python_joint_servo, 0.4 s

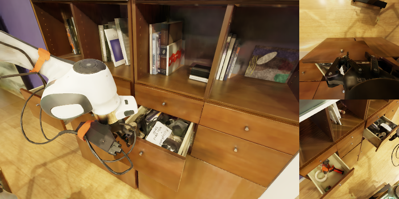R joints -5 -14 -36 -145 4 143 -46, 387 -298 -127, 24 2 -97, -5 100 1, 67. Camera 101 -595 320, 72 44 -53, 53 -85 2
arm.servo_j([-0.088, -0.251, -0.630, -2.522, 0.065, 2.499, -0.800])
arm.gripper.move(0.067)

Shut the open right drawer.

arm.servo_j([-0.017, -0.024, -0.655, -2.376, 0.294, 2.540, -0.956])
